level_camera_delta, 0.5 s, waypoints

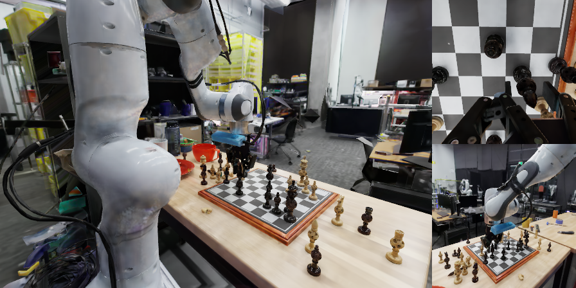R 94 314 772, 0 100 0, -68 0 74, 44. Camera 387, 0 24 97, 100 0 0

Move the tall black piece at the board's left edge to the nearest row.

R499502497500500500457
